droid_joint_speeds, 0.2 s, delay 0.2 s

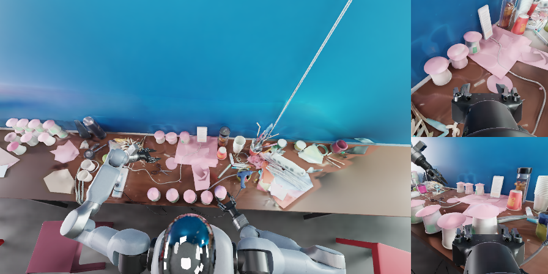R joints -70 19 -32 122 31 21 32, 314 -127 67, 80 50 -33, 53 -85 0, 61. L joints 32 -28 1 -85 -30 30 52, 546 298 96, 40 -53 -75, -80 -60 0, 66. Camera 46 -36 1277, 48 1 -88, 4 -100 1

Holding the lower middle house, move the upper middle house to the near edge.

[-0.14, 0.10, 0.10, -0.11, -0.08, 0.03, -0.04, 0.09, -0.60, -0.21, 0.44, 0.49, 0.70, -0.78, 0.90, 0.44]
